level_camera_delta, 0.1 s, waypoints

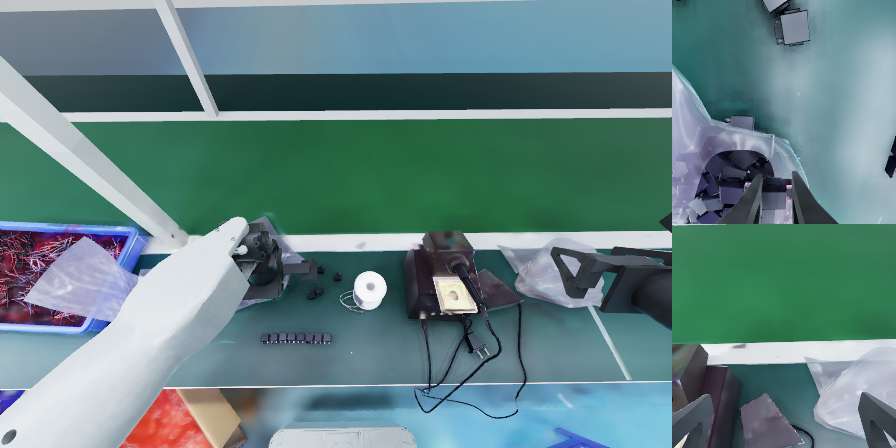R 382 348 168, 1 56 83, 100 1 -2, 89. L -141 559 186, 0 100 -2, 4 -2 -100, 17. Camera 605, 0 84 54, 100 0 0

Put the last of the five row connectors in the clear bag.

R500500500500499499501 L496496505502500501483
